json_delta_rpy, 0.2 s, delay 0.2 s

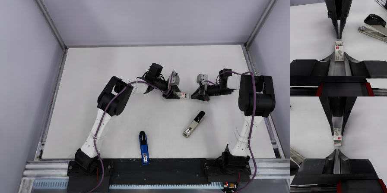R 369 -201 22, 15 89 -42, 99 -17 0, 8. L 383 -126 18, -17 -94 -30, -98 18 1, 32. Camera -167 28 963, 50 3 -87, 0 -100 -3

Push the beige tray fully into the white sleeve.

{"left": {"grip": 0.32}}
